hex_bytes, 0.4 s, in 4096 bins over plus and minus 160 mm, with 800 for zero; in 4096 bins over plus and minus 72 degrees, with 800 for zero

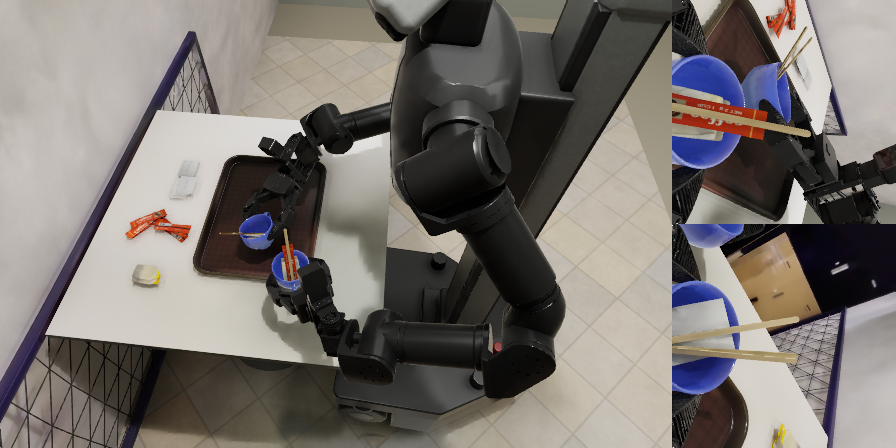R -201 956 656, -47 34 -81, -77 29 57, 84. L -111 943 561, -43 35 83, 89 0 46, 84. Camera 1053, 0 81 59, 100 0 0

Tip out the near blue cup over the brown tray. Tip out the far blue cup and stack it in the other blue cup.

7FF7F48057FE8018013F38028007FA8008008003FB
